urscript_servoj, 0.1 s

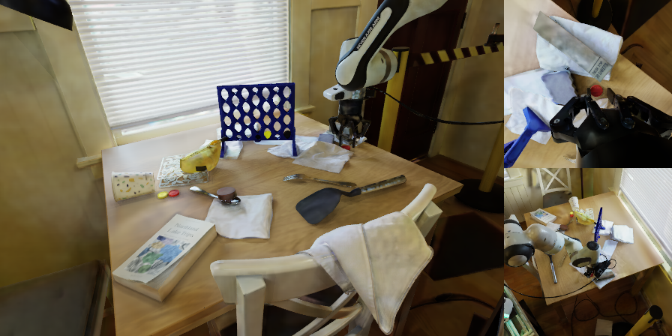R joints -10 38 -5 -110 4 147 -120, 591 -161 21, -2 0 -100, -97 -23 2, 44. Camera 160 718 459, 64 -60 -48, -71 -70 -7
servoj([-0.1824, 0.6603, -0.0823, -1.9231, 0.0784, 2.5667, -2.0995])
rq_move(128)

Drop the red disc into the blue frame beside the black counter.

servoj([-0.1896, 0.6907, -0.0780, -1.9072, 0.0832, 2.5991, -2.1064])
rq_move(158)
